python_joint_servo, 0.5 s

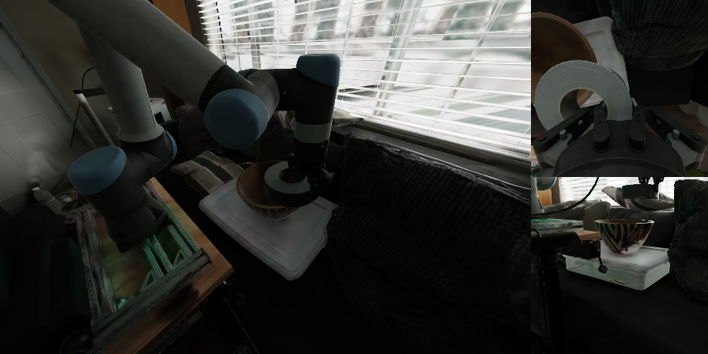R joints -238 -80 118 -127 -91 -50, 363 -344 569, -2 -1 -100, -14 -99 2, 40. Camera 40 -546 905, 53 59 -61, 72 -70 -6
arm.servo_j([-4.159, -1.403, 2.053, -2.223, -1.596, -0.878])
arm.gripper.move(0.040)

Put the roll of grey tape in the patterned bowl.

arm.servo_j([-4.061, -1.500, 1.990, -2.072, -1.605, -0.812])
arm.gripper.move(0.000)
